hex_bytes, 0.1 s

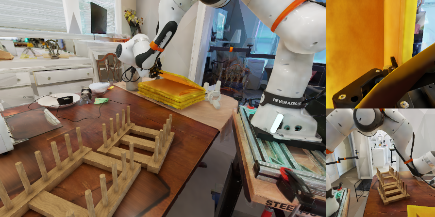R 5 210 1053, 63 40 66, 29 -92 27, 13. Camera 420, 3 41 91, 100 -7 0

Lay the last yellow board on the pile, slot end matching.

7FD7D880C7FB804809FE8
